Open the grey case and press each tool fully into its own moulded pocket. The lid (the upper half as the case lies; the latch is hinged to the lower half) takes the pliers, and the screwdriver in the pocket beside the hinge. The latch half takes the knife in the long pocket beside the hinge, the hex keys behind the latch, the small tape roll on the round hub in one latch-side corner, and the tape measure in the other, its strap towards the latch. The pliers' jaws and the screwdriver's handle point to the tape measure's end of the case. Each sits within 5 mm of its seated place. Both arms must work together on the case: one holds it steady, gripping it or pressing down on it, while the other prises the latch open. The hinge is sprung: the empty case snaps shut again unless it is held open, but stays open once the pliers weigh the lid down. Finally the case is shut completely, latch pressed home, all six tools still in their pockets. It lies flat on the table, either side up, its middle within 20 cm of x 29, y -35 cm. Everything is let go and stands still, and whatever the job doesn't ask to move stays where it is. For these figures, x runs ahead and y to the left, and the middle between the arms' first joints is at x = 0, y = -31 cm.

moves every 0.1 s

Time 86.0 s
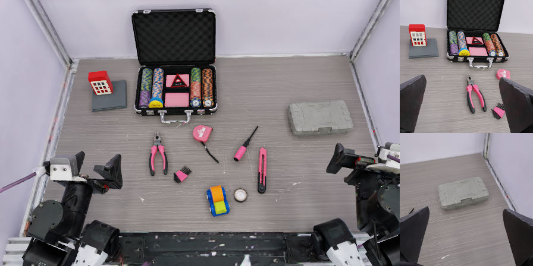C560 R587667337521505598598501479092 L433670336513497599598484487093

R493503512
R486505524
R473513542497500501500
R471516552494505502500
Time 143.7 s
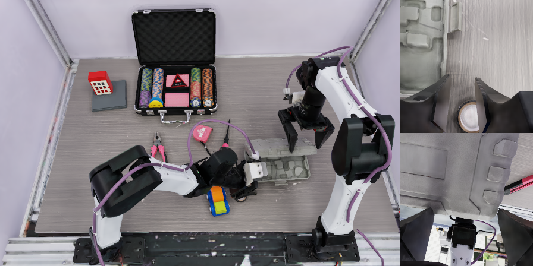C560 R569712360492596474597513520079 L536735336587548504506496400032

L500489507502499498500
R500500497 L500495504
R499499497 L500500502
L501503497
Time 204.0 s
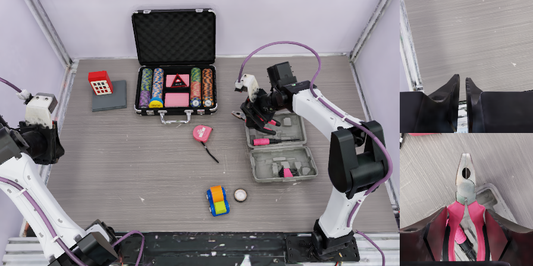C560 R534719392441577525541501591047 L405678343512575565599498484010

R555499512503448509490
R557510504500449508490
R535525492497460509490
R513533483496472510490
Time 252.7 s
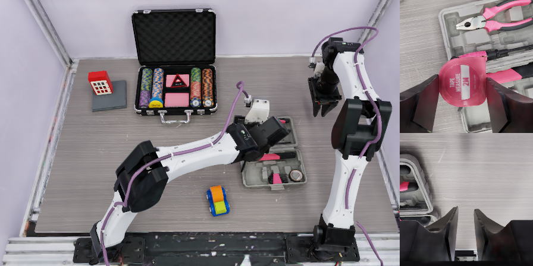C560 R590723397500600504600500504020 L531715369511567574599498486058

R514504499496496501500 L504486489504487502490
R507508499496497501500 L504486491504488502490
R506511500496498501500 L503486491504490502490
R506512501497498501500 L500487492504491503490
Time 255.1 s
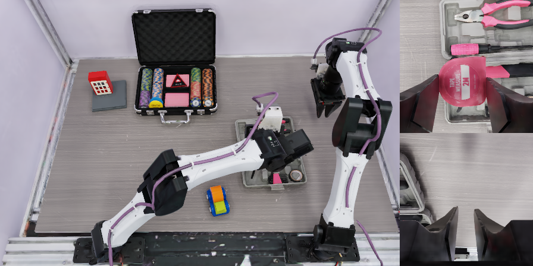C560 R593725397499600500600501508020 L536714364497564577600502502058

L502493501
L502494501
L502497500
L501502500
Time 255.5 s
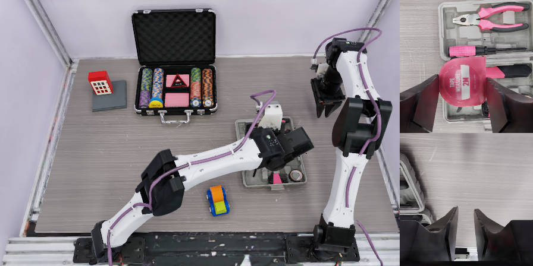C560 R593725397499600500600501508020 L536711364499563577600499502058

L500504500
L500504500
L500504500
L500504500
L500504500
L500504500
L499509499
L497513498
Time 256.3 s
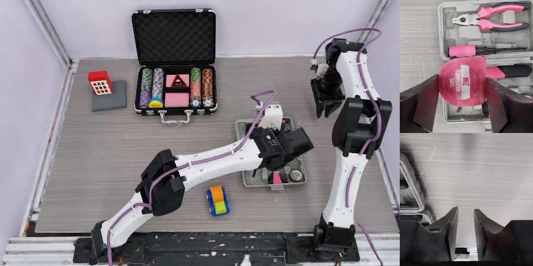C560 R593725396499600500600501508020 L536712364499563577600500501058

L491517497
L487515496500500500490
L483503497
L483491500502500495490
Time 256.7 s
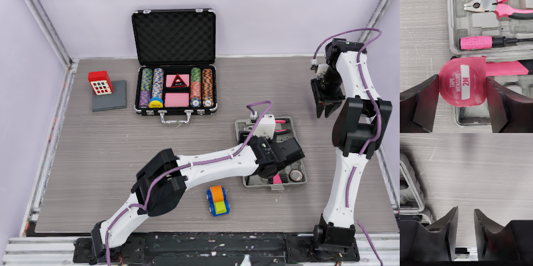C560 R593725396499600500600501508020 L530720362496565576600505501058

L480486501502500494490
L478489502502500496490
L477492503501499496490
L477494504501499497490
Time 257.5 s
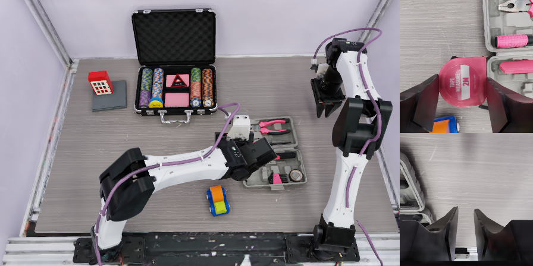C560 R593725396499600500600501508020 L515717360497563577600503501058

L504485504500500496490
L505478502
L511474502
L518471504
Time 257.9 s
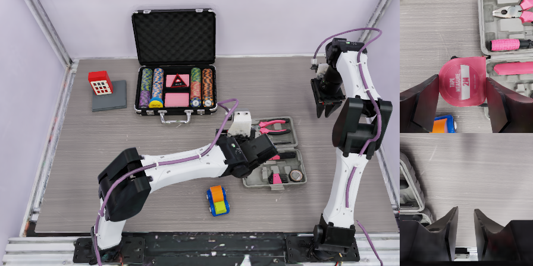C560 R593725396499600500600501508020 L517712361499563578600500501058

L523481504
L524497503
L524514500497500505490
L525519498497500506490
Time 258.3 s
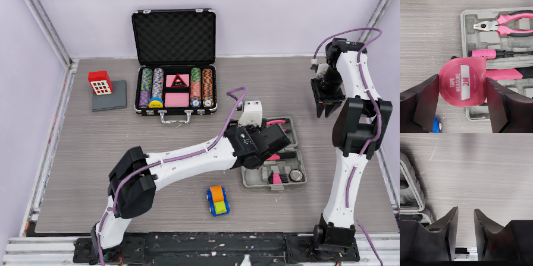C560 R593725396499600500600501508020 L525707364501562578600497501058

L526514497497500504490
L524508498498499502490
L520506499
L511507498499498502490
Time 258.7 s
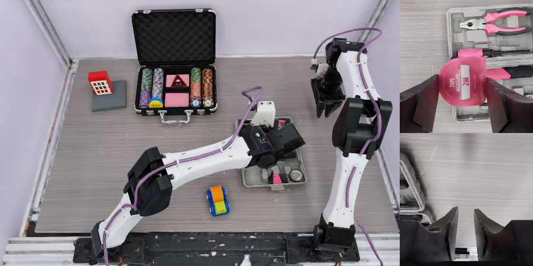C560 R593725396499600500600501508020 L532707365501563578600498500058

L509509497499499503490
L508509497499499503490
L510508498
L511508498
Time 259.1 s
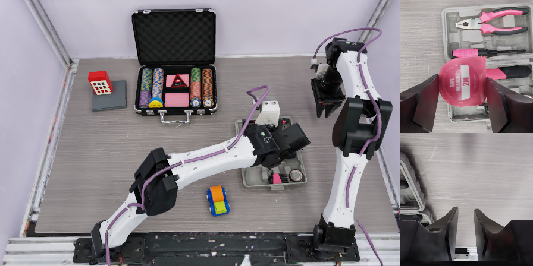C560 R593725396499600500600501508020 L535708365501563578600498500058

L510509498
L510509498
L507509497
L504508497499498502490
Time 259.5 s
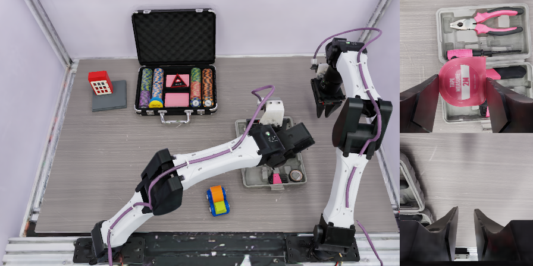C560 R593725396499600500600501508020 L537708365501563578600499500058

L501508497500498502490
L501507497
L501508497
L501508497
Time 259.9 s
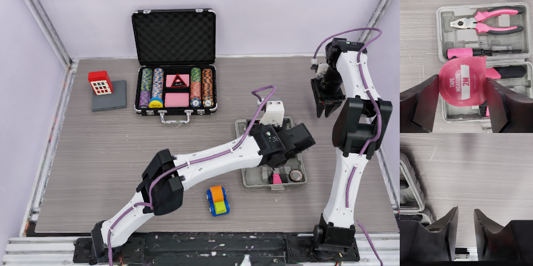C560 R593725396499600500600501508020 L537709365500563577600499501058

L501507498
L500505500
hold
L499496502
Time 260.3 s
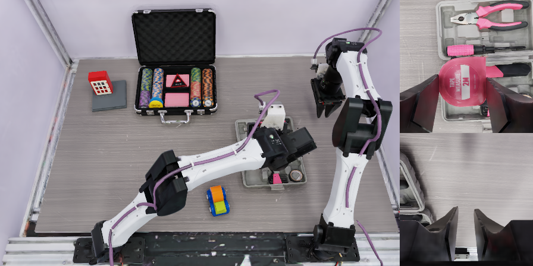C560 R593725396499600500600501508020 L538711364498564577600501501058

L500495502
L500497502
hold
hold
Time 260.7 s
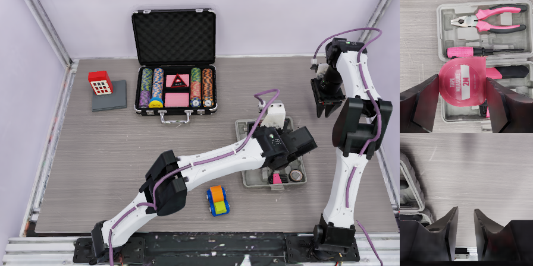C560 R593725396499600500600501508020 L538710364498563578600500502058

hold
R514498501 L505502501
R529496502 L510503502
R533495503 L511504503
R525497503 L517509503
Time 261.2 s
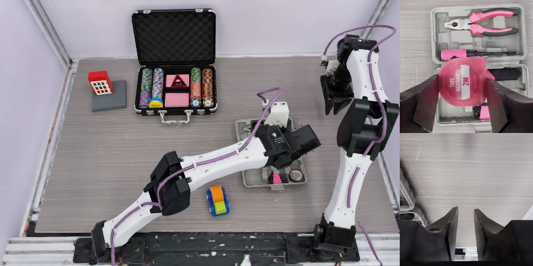C560 R601721398500600505600499505020 L541710366500562578600498502058

R509506500497498501500 L521513503498501503490
R497514497494496502500 L521520503
R495515497494496502500 L513530499498501504490
R495514498494497501500 L493535497497500507490
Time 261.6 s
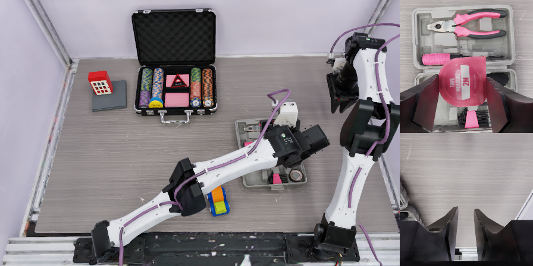C560 R603720397500600505600499505020 L548715368499562578600499502058

R494514499494497501500 L487528502498500504490
R496512499495498501500 L484521497498502501490
R496506500 L488502494500504494490
R497499501 L495484488501506488490
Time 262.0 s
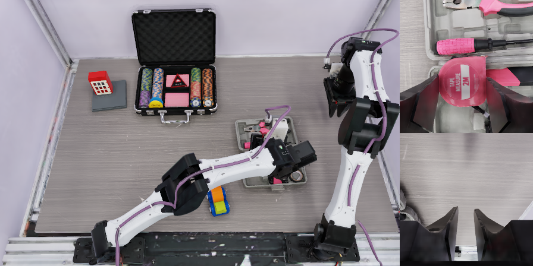C560 R603724397499600499600501506020 L538730365491565576599513501058

R498495502 L501475483502507486490
R500496502 L508480476501509487490
R500498501 L512490469500510490490
L513496474499509493490
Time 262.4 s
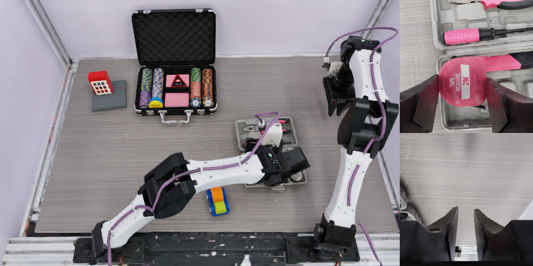C560 R602723397499600500600501507020 L537727359499563578600506496058

L512499476498507494490
L511496480498506494490
L508496480498505494490
L509493481498505494490
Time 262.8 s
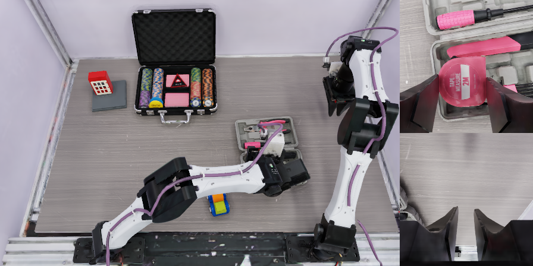C560 R602723397499600500600501507020 L537729354502563578599507492058

L508493485499505493490
L506493490499504492490
L502494493499503493490
L501494494498502493490
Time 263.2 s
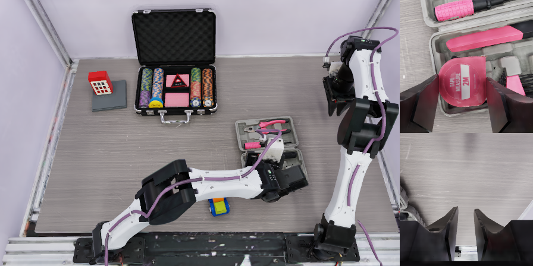C560 R602723397499600500600501507020 L537731351504563578599506490058

L500494494498502494490
L499495493498503494490
L501493494498503494490
L503491495498503494490
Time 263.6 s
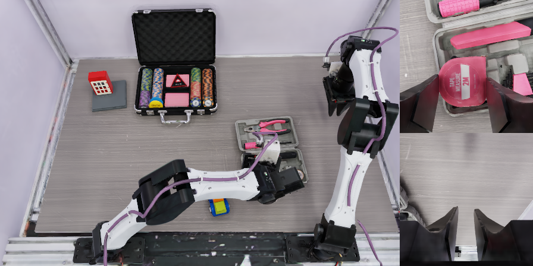C560 R602723397499600500600501507020 L535733351504563578599506490058

L506489495498503494490
L505490495498503495490
L504490495498503496490
L504491495498503496490
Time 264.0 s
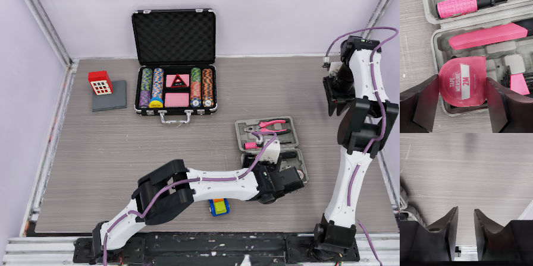C560 R602723397499600500600501507020 L536732351506563578599504490058

L504491495498502496490
L504494496498502497490
L502499497
L500503498
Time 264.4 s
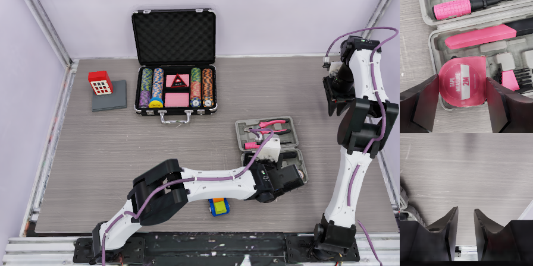C560 R602723397499600500600501507020 L537729350509563577599499488058

L499505499
L499503500
hold
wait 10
L501501500501503501490
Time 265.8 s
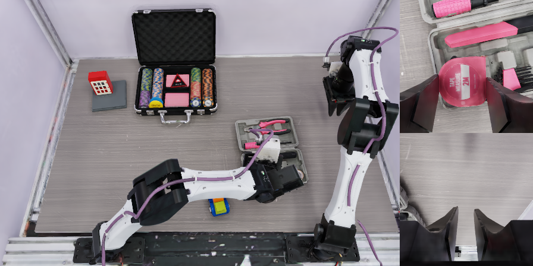C560 R602723397499600500600501507020 L537729349510564576599500488058

L502502499501507501490
L503502499501510500490
L505499498500512499490
L508490499500509497490
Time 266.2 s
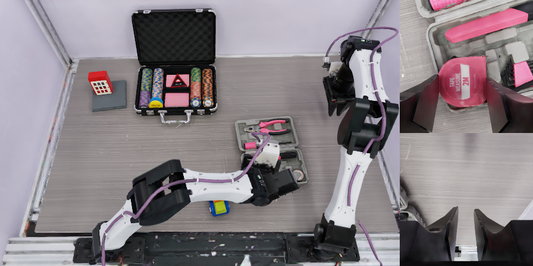C560 R602723397499600500600501507020 L535734349512564575598505480058

L511483501501506494490
L506487502499495495490
L501492502498486495490
L498495502497478496490
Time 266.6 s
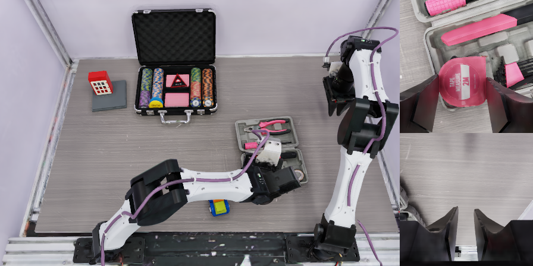C560 R602723397499600500600501507020 L538730349513564575598500482058

L495502503497473497490
L488510501498479501490
L482512499499485504490
L483510499500491504490
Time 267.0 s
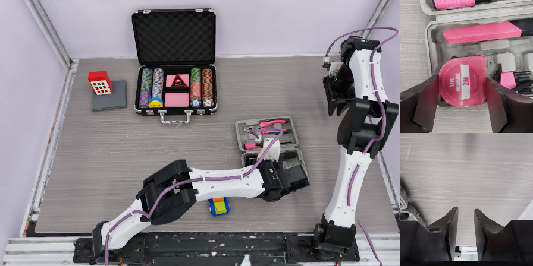C560 R602723397499600500600501507020 L538732349502567574600498499058

L490507501502494503490
L494509502502496502490
L495512503502497503490
L495511503502497503490
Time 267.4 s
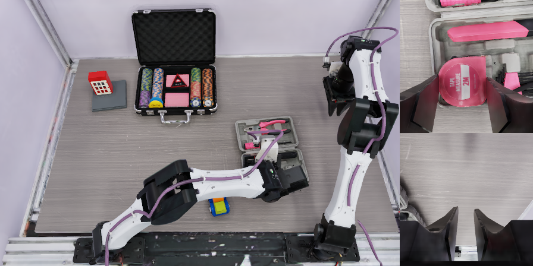C560 R602723397499600500600501507020 L537733349501568574600498501058

L495509503502498503490
L496507503503498502490
L496505503503498502490
L496505503503498502490
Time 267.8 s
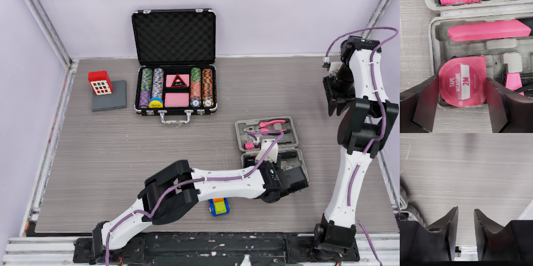C560 R602723397499600500600501507020 L537734349500567574600498501058

L495505503503498502490
L496505502502498502514
L496505501501498501505
L498504500
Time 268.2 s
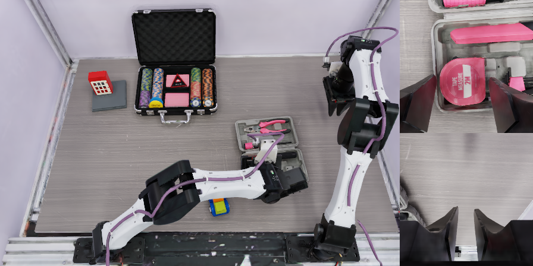C560 R602723397499600500600501507020 L536734350498566575600499503065

L498502499500499501495
L499502499
L499502499
hold
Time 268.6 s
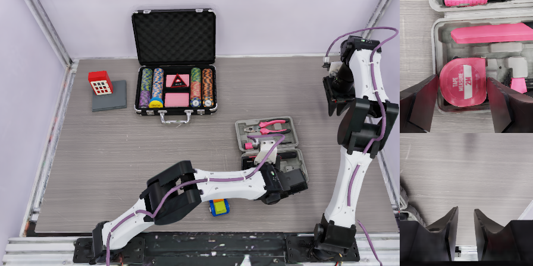C560 R602723397499600500600501507020 L536735350497565576600500504062

L499484499
L500469499
L501470500
L501475500
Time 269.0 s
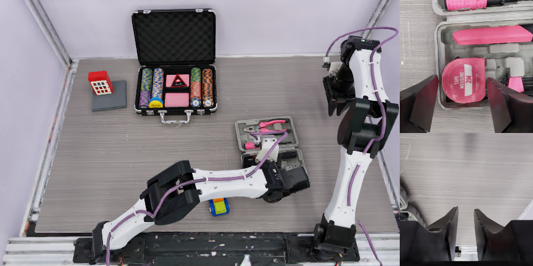C560 R602723397499600500600501507020 L536732349496566575600501504062

L500483500
L500485500
L502485500500501497500
L504485501500501496500
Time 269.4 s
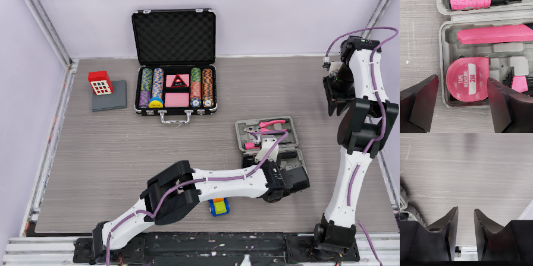C560 R602723397499600500600501507020 L535732349495566575600504504062

L504486501500501496500
L504487501500501496500
L503492501
L503498500
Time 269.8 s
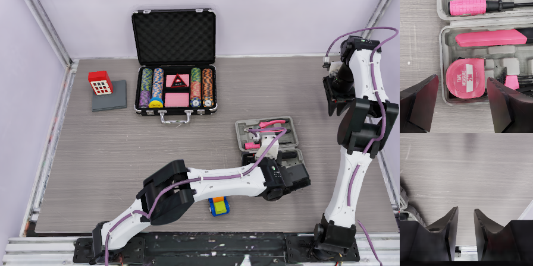C560 R602723397499600500600501507020 L535727349497565576600500504062

L502503500
L502505500
L502505500
L501505500
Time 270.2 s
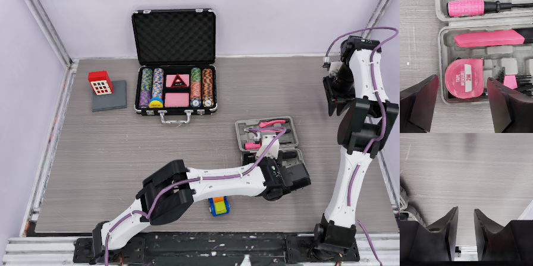C560 R602723397499600500600501507020 L536727349498565576600499503062

L500505500
L499504500
L498504500
L498504500
